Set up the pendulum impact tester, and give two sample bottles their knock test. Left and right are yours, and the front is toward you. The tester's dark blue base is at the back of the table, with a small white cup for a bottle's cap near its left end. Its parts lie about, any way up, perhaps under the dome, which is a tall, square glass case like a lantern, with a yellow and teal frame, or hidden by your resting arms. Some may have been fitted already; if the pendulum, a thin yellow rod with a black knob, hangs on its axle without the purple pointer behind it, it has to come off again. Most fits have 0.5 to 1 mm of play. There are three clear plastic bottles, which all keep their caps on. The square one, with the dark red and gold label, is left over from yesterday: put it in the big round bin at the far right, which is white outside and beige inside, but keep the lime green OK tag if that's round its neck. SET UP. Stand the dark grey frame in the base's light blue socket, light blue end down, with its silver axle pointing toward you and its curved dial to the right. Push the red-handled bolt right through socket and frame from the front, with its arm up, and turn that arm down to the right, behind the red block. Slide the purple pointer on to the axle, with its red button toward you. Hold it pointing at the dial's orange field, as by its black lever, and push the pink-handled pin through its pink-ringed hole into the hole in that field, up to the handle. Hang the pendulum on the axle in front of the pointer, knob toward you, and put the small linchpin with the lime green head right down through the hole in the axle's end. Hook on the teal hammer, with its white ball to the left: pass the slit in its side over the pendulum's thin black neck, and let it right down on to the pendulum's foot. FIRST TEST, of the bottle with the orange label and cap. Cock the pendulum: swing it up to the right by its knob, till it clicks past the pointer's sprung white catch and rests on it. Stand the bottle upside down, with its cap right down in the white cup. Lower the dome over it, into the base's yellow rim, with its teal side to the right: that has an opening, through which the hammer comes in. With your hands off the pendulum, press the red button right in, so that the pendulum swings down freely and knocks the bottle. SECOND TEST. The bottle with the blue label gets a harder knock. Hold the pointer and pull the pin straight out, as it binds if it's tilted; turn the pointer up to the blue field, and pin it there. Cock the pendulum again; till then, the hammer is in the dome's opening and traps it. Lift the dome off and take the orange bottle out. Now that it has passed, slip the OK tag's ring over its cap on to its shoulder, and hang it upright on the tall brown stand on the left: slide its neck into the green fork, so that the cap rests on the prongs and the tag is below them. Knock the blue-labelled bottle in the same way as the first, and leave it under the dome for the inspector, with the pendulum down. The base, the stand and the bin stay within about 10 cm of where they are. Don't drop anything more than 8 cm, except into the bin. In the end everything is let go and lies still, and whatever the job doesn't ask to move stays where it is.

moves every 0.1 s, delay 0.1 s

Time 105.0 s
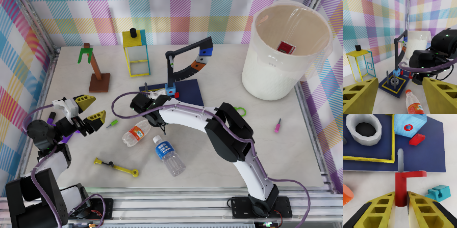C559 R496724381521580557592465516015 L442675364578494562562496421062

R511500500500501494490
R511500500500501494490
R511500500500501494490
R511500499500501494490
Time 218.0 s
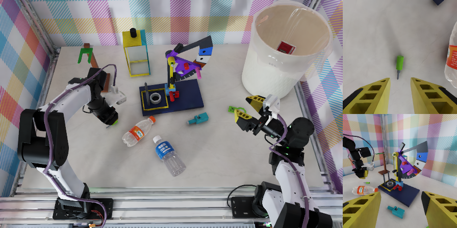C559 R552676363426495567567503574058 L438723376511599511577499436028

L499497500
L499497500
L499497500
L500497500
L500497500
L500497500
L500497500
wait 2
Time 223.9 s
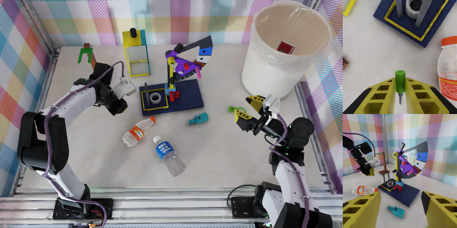C559 R552676363426495567567503574058 L452713390526589537571508430012

L535425528528494479490
L534424523527494478490
L533422518526496477490
L531419514526497476490
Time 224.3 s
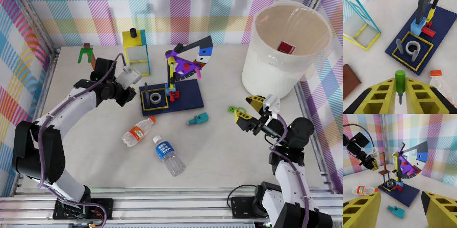C559 R552676363426495567567503574058 L464698396539574555574510434012

L530415511526498475490
L521431508520498480490
L521429505520498479490
L522426503521499478490
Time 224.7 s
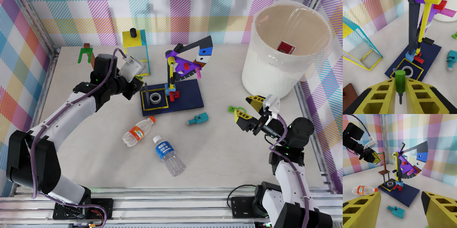C559 R552676363426495567567503574058 L472684398550558565575508435012

L526418500523501475490
L519427500520501479490
L518425500520502478490
L520424499521502477490
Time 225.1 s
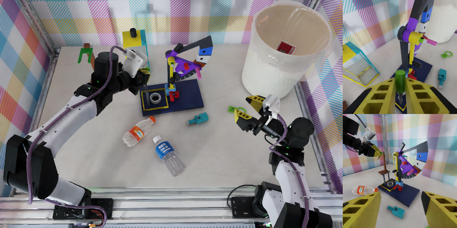C559 R552676363426495567567503574058 L479672398559541569575504434012

L526422499522504474490
L529420500524506472490
L531432509523507472490
L531448516521507474490
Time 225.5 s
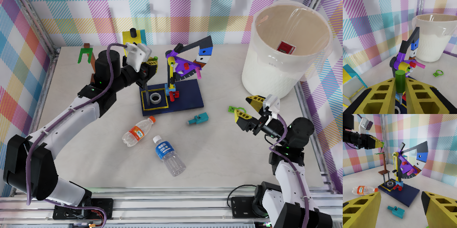C559 R552676363426495567567503574058 L489657398570517570571500429012

L526464517516505479490
L520470513515504481490
L514466508516504482490
L511465506516503482490
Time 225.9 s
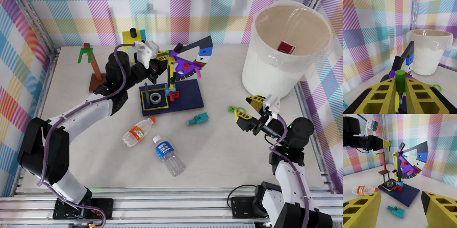C559 R552676363426495567567503574058 L498658404575503566566497425012

L509472505514503485490
L505477502511502488490
L501479499509501490490
L498481497508500491490
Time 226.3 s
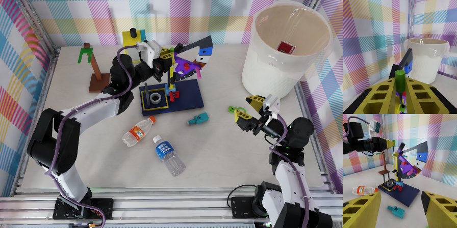C559 R552676363426495567567503574058 L501658406577494564564497423012

L498485498506499493490
L498490499505499494490
L498493500504499494490
L497491500504499494490
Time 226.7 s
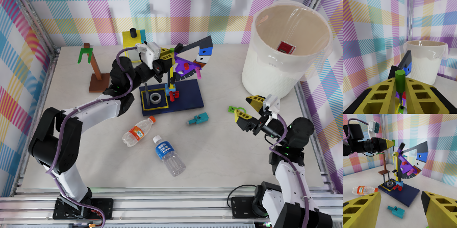C559 R552676363426495567567503574058 L501659405577491563563497423012

L497488500504499494490
L497484499504499494490
L497483499504499494490
L497484500504499495490
